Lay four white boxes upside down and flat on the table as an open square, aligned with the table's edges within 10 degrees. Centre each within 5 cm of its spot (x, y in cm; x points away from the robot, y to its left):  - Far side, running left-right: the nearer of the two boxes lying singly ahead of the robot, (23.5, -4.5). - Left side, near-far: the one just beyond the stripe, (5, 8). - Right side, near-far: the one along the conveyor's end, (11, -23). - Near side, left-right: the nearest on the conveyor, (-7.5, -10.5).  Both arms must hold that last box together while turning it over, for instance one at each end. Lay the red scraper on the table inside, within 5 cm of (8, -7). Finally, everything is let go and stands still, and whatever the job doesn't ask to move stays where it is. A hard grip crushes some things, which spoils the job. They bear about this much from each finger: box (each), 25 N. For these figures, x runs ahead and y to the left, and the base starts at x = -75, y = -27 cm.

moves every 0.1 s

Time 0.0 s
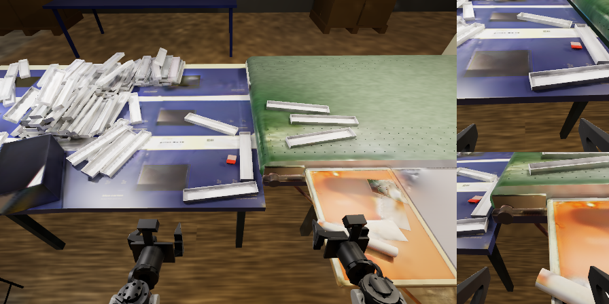C547 R572655327497535594600501503089e570646168 L452655325502537593600500498090e456645166 E500547

R498500498499497499500 L501498499501503499500
R499501496498495497500 L504493500503506499500
R496502492496491494500 L505489497505511499500
R495503489494487492500 L507487495506516498500
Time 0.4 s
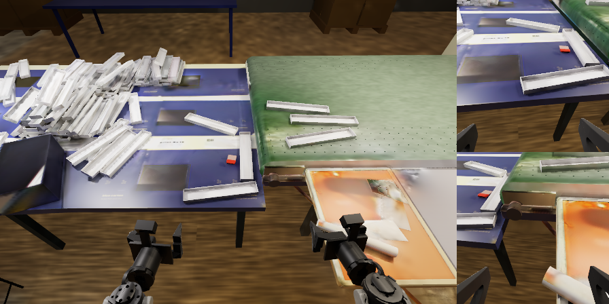C547 R569655327490537592599500510089e574646168 L453654325510534594600497490090e452644165 E500547

R493503487493484491500 L506486493506518498500
R495504486493484490500 L506485493507518498500
R494504486494483489500 L508485493507519497500
R493504486494483489500 L508486493507519497500
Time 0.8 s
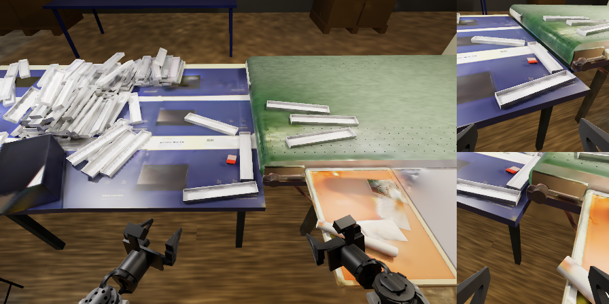C547 R564656320472549583592490537089e595642169 L456647321539522589592494461090e436641164 E500547

R493504486493483490500 L507487494507519498500
R494503486493483490500 L507487494507519498500
R494502488494483490500 L507486494507519498500
R494502489494483490500 L506486494507519498500
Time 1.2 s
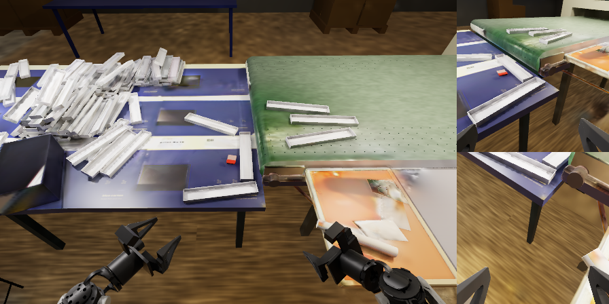C547 R559659313458562567578486561089e614636173 L459643317563513577578494437090e423638167 E500547

R495501491495483490500 L507484495507519497500
R495502491495483489500 L507484496507518497500
R495506490495483489500 L506486497507516498500
R495507491495483490500 L505488497506514498500
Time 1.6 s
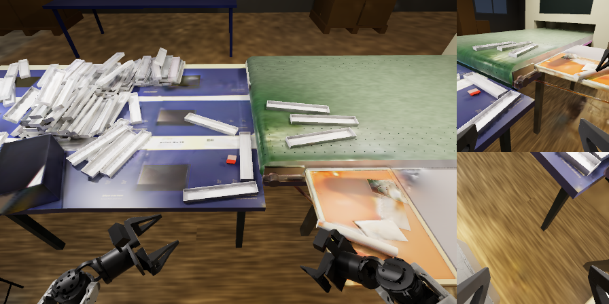C547 R553662306451572549558485580089e631629184 L461638315580503560560497420090e414637173 E500547

R496509493495483490500 L504491499504508499500
R497510494495484490500 L502494501503504500500
R498510495495484490500 L503497500
R497510495495484490500 L503498500
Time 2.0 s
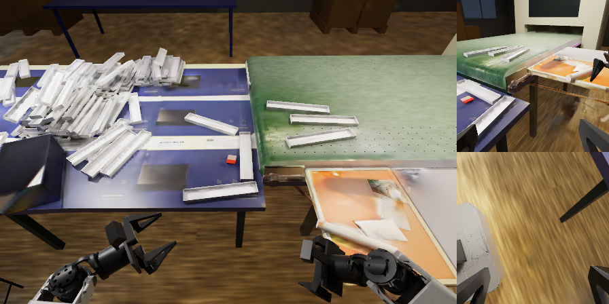C547 R548667299450582528534489594089e641624198 L460636315583502555555499417090e411637175 E500547

R497509496496484490500 L503497501
R498508498496484490500 L504497501
R501503504499491494500 L504497501
R501503505499492495500 L502498501
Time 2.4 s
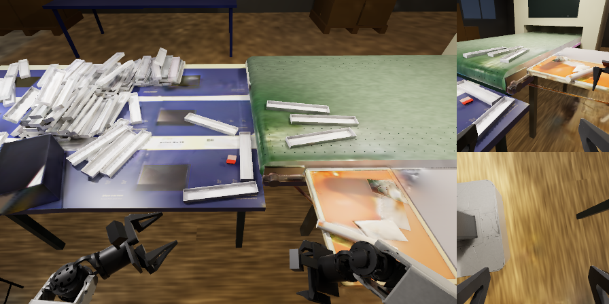C547 R546670296454588513514493599089e645621211 L461636315583501555555500417090e411637176 E500547

R500506501498490494500
R497508496497490494500
R501500507501495496500
R502499507501496497500
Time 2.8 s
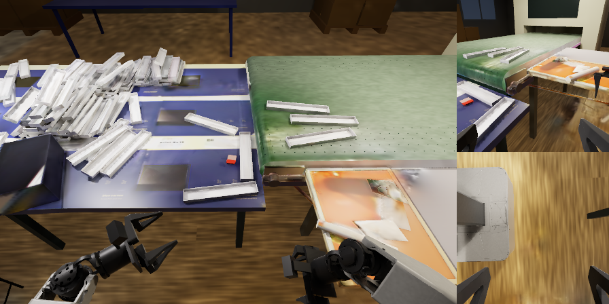C547 R544673293458591504502497600089e646620217 L461636315583501555555500417090e411637176 E500547

R501503502499495497500e496504507
R500504500499495497500e495505507
R498504501499495497500
R497502502500496498500
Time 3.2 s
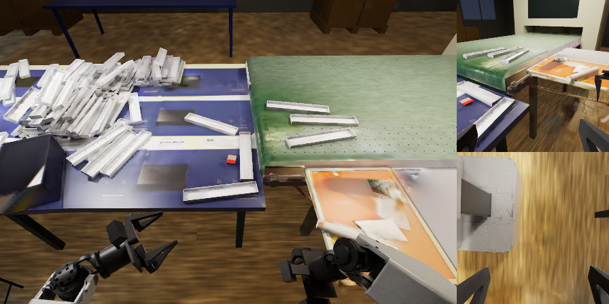C547 R544675291462592497494501600089e645621220 L461636315584501555555500416090e411637176 E500547

R500500505501497498500
R501501504501498498500
R502501505
R502501504
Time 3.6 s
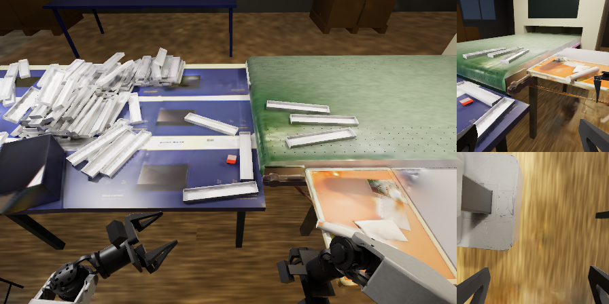C547 R543675291463593496491501600089e644621222 L461636315584501555555500416090e411637176 E500547

R502500504
R502500504
R502500504
R502500503
R501499502
hold
B505501501
B510503501
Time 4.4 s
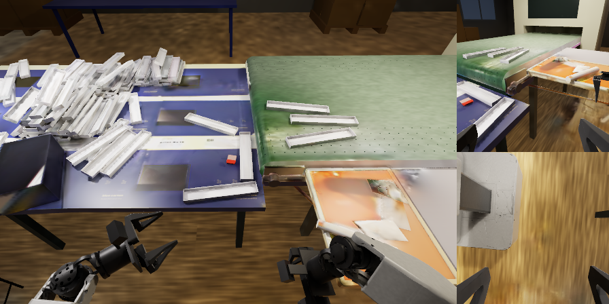C547 R544676292464593496491501600089e644621222 L461636315584501555555500416090e411637176 E500547

B514504501
B518506501
B519507500
B519507500
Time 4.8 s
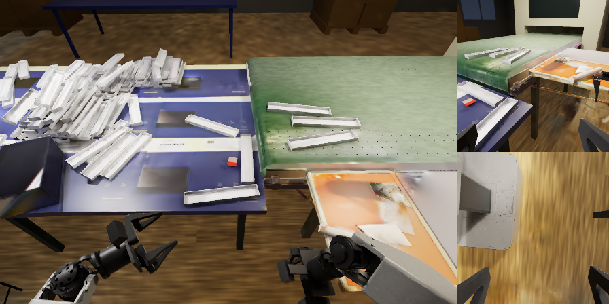C546 R543676291464593496489501599089e645622223 L460637313583501556556500417090e413638173 E500547

B519507500
B519507501
B519506501
B519506501
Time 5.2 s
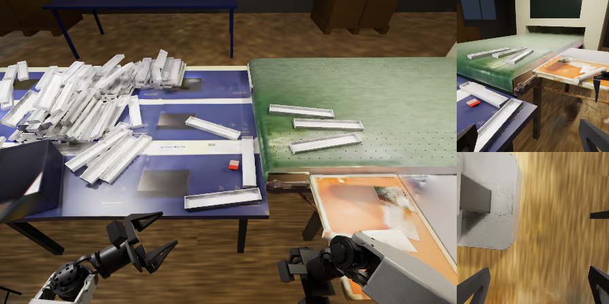C546 R544673293464593496491500600089e644619223 L461634317584501555555500416090e411635178 E500547

B519506500
B519507500
B519507501
B519507501
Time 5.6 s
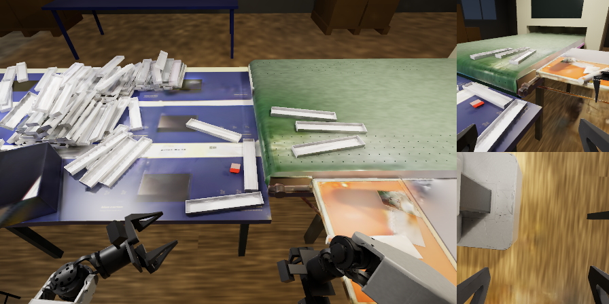C546 R545673293464593496490500599089e646619225 L462634315583501556556500417090e414635175 E500547

B519507501
B519507500
B519507500
B519507501
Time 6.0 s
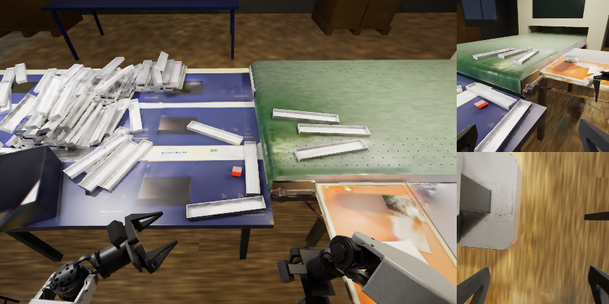C547 R541674288464593496491500600089e642619219 L459634312583501555555500417090e409635173 E500547

B519506501
B519506501
B519506501
B519507501
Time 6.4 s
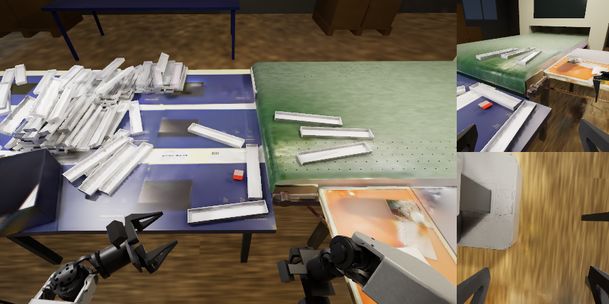C547 R545675291464593496490500600089e646621222 L462635313583501556556500417090e413636174 E500547

B519507501
B519507501
B519507501
B519507501
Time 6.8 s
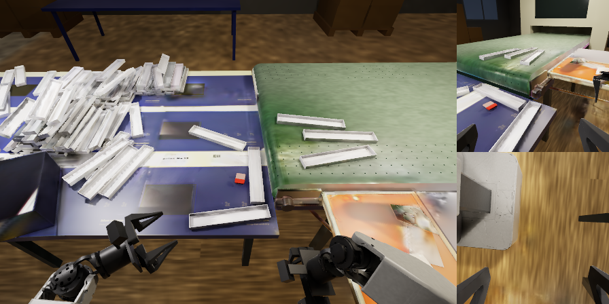C547 R544673293464593496491500600089e645619224 L462634316583501555555500417090e412635177 E500547

B519507501
B519506501
B519506501
B519506501
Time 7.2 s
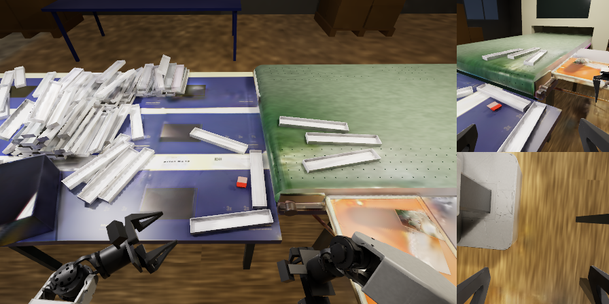C547 R543673291464593496491500600089e643619221 L460633314583501555555500417090e411634175 E500547

B519507501
B519507500
B519507500
B519507501
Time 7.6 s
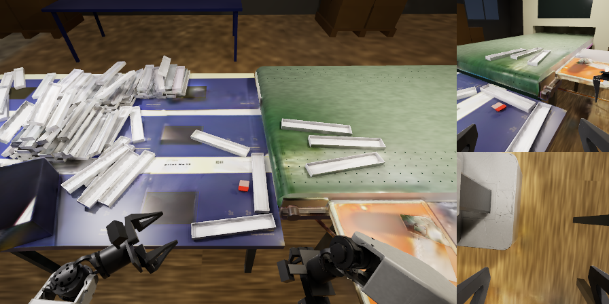C547 R545677291464593496490500600089e646623222 L462637314583501556556500417090e413638174 E500547

B519507501
B519507501
B519506501
B519506501
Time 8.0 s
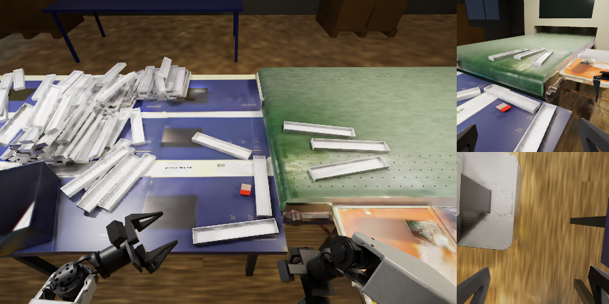C547 R543673290464593496490500600089e644618221 L461633312583501556556500417090e412634173 E500547

B519506501
B519507501
B519507501
B519507501
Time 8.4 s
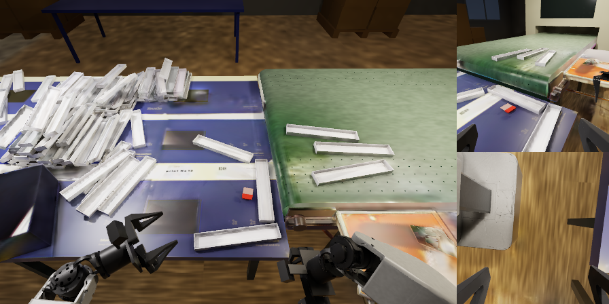C546 R545673292464593496490500600089e646619224 L462633315583501556556500417090e414634175 E500547

B519507501
B519507501
B519507501
B519506501
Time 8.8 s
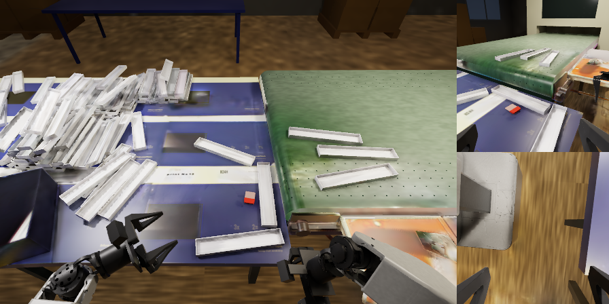C547 R547676291464593496491500600089e648622222 L464637314583501555555500417090e415638175 E500547

B519506501
B519506501
B519507501
B519507501
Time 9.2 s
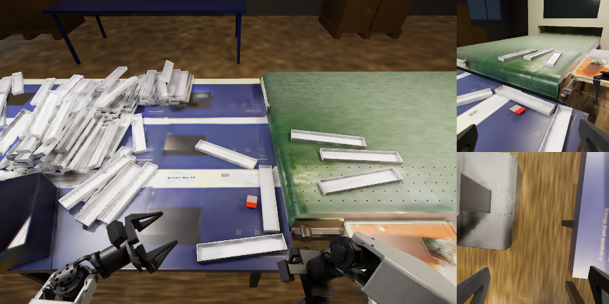C546 R544671294464593495487500599089e647617228 L461632314581501558558500419090e416632174 E500547

B519507501
B519507501
B519507501
B519506501
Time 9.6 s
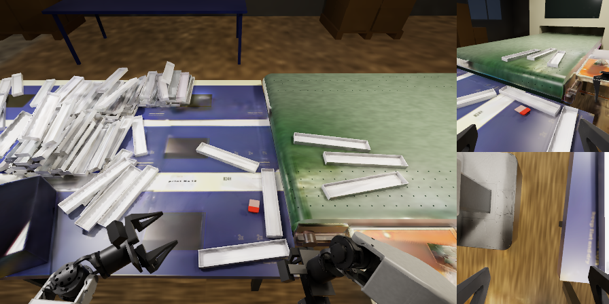C547 R544679292464593496492500600089e644624222 L461639316584501555555500416090e411640177 E500547

B519506501
B519506500
B519507501
B519507501
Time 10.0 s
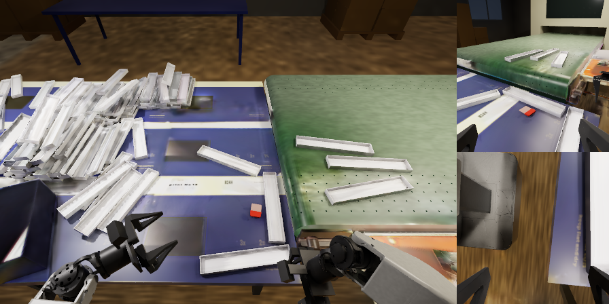C546 R544670289464593496491500600089e645616220 L462631312583501555555500417090e413632173 E500547

B519507501
B519507501
B519507501
B519507501
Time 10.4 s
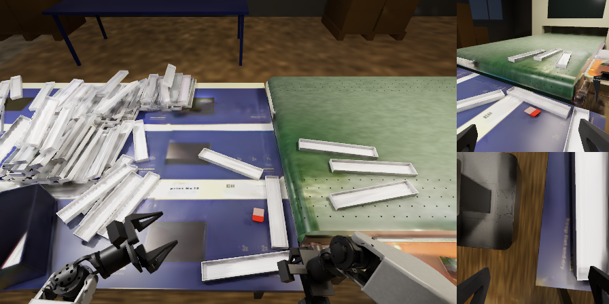C547 R546676291464593496491500600089e647621222 L463636314583501555555500417090e414637175 E500547

B519506501
B519506501
B519506501
B519507501
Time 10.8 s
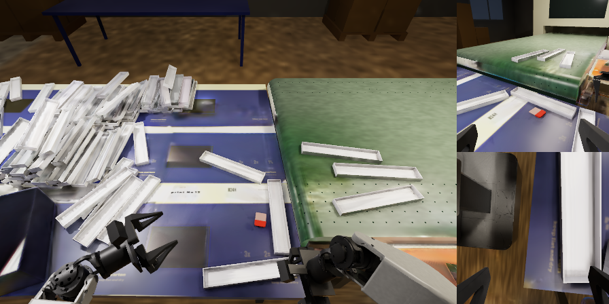C547 R546676290464593496491500600089e646621221 L463636313583501555555500417090e413637174 E500547

B519507501
B519507501
B519507501
B519507501
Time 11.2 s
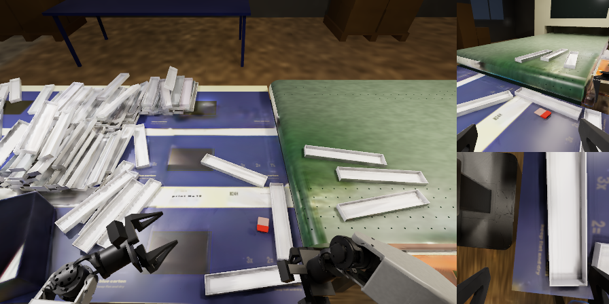C547 R543672286464593496491500600089e643617216 L460632310584501555555500416090e410633171 E500547

B519507501
B519506500
B519506501
B519506501
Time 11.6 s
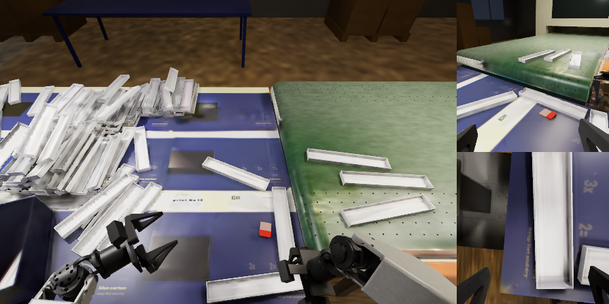C547 R540671292464593496490500600089e641616223 L458631314583501556556500417090e409632175 E500547

B519507501
B519507501
B515505500
B510504500
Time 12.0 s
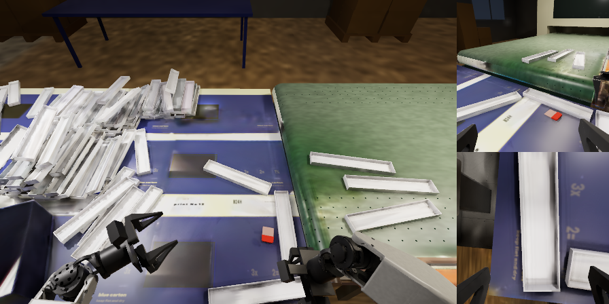C547 R546675291464593496491500600089e647621222 L463635314583501555555500417090e415636175 E500547

B506502500
hold
hold
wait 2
R497504500500498500495
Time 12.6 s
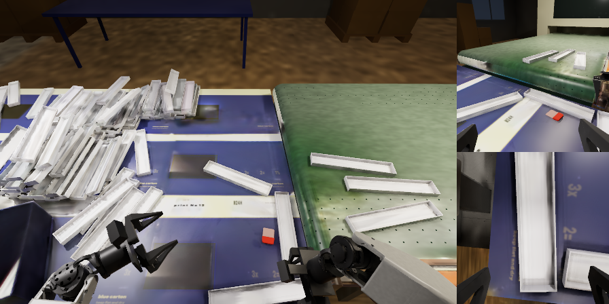C547 R546675291464593496490500600088e647621222 L464635314583501555555500417090e415636174 E500547

R494508500500497500495
R492512500
R491512500499498500500
R492512500
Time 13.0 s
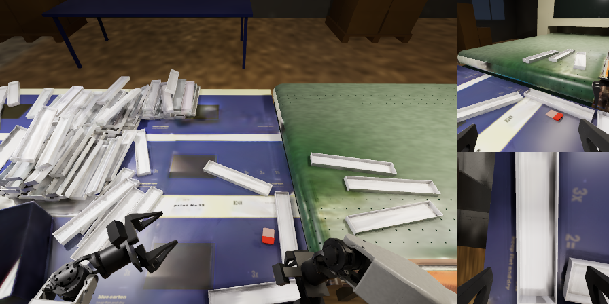C547 R544680290464593495487501599084e645623223 L464635314583501555555500417090e415636174 E500547

R494509501
R496507501500499500500
R497507500e492508496
R497507500e492508494
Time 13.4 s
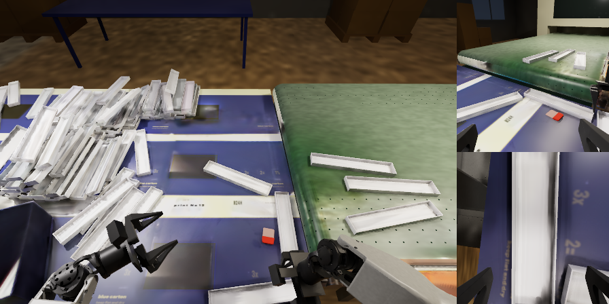C547 R542682292465594495486500599084e643625223 L464635314583501555555500417090e415636174 E500547

R495507498
R496507495
R498506496
R499504498
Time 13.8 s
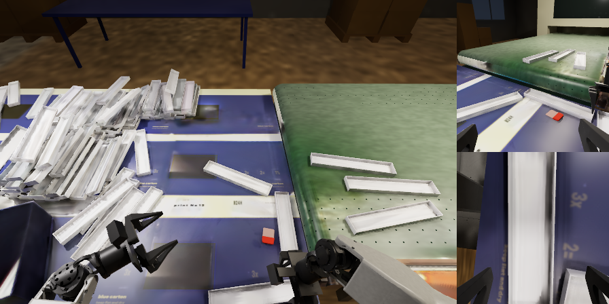C547 R541683292465593495486500599084e641626222 L464635314583501555555500417090e415636174 E500547

R499503499
R499503498
R499502498
R499502498
R499502498
R500501498
hold
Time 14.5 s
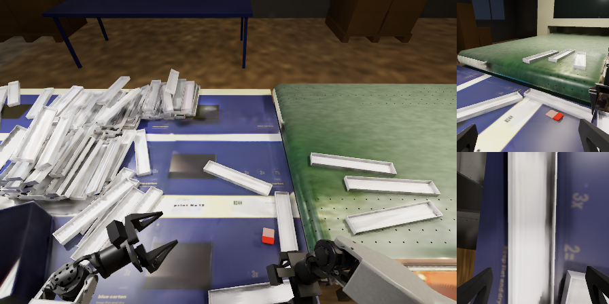C547 R541684292465593495486500599084e641627222 L464635314583501555555500417090e415636175 E500547

hold
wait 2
R499504498 L499502504501502499500
R497509496 L499505508502503497500
R495516494 L497509519503506494500
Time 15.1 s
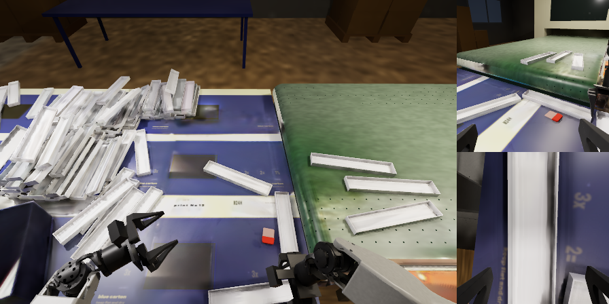C547 R541686291465593495486500599084e640627222 L464637315585497552552499415090e415638178 E500547

R492521493500500500500 L495512527505509492500
R492519495 L493513533506509492500
R495510496 L494506525505506495500
R497509499 L495505523505506495500
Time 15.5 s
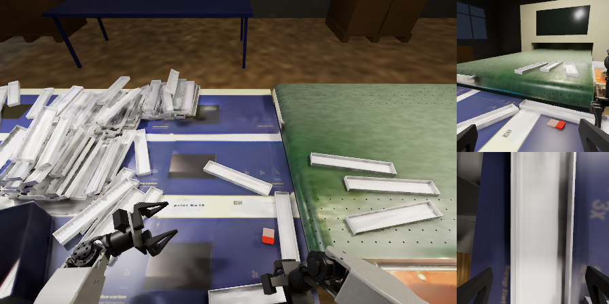C547 R538692289464593495486500599084e637630220 L462642324590485541541501409090e416642194 E500547

R498506501e494505495 L498504514504505495500
R499505501e494505495 L496512522503506495500
R496505497 L497509524505508493500
R498503499 L496507523504505494500
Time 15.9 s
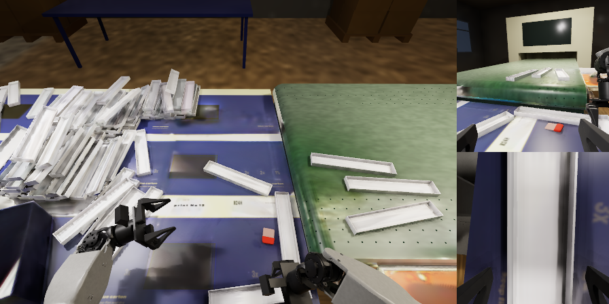C547 R537695289464593495486500599084e636631219 L461647331592477530532503405090e417644206 E500547

R500502500500500500495 L497501519503503496500
R500501500500500500495 L499501512503504497500
R500501500500500500492 L498504509
R500500501500500500492 L500500504
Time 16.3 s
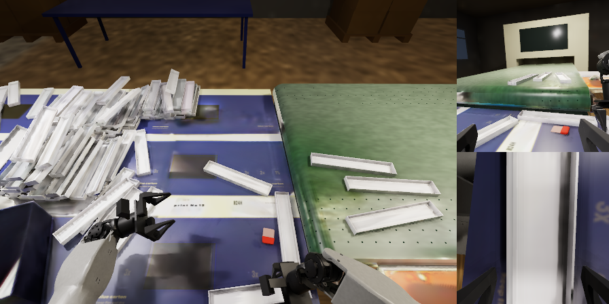C547 R537695289464593495486500599074e636631219 L459648335593473527529505404090e419645213 E500547

R500500501500500500492 L501498501
R500500500500500500492
R500500500500500500492
R500500500500500500492
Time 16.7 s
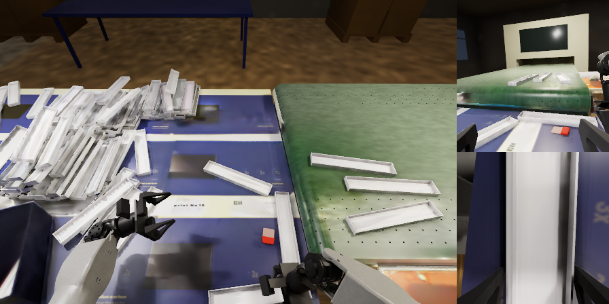C547 R537695289464593495486500599061e636632219 L459648335592473527529505404090e419645214 E500547

R500500500500500500492
R500500500500500500492
R500500500500500500492
R500500500500500500492
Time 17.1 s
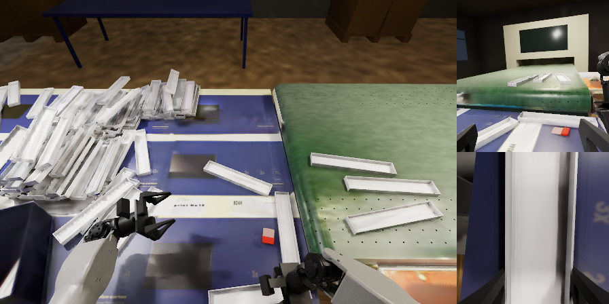C547 R537695289464593495486500599055e635632219 L460648335592473527529505404090e419645214 E500547

R500500500500500500495
R500500500500500500495
R497498500500500500506
R495495500
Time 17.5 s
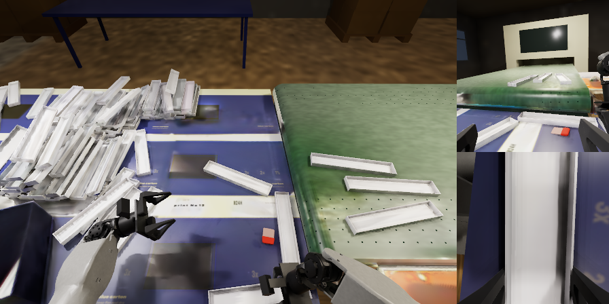C547 R537695289465593495486500599055e635632219 L460647335592473527529505404090e419645214 E500547

R491486502
R490479501 Le492497499
R490471505501500503500e496503503 Le491496499
R493466512502500505500e497502503
